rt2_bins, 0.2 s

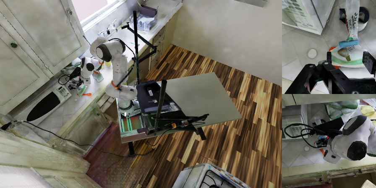R 417 -300 147, 57 -14 -81, -43 -89 -15, 59. Camera -42 619 1294, -10 -52 -85, -98 19 0

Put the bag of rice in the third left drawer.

0 127 125 129 128 128 127 86
